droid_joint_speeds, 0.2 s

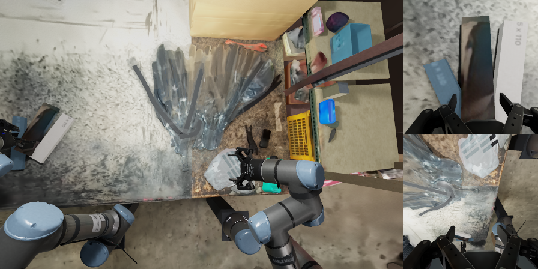R joints -67 -72 -98 -87 117 116, 379 -200 422, 0 50 -87, -100 0 0, 88. L joints -37 -116 -99 -55 80 77, 509 731 56, 14 -10 -99, -41 -91 3, 87. Camera 450 22 1197, 7 -15 -99, -1 -99 15

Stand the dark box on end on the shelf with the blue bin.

[0.00, 0.00, 0.00, 0.00, 0.00, 0.00, 0.00, 0.00, -0.02, -0.02, 0.05, 0.00, 0.00, 0.00]
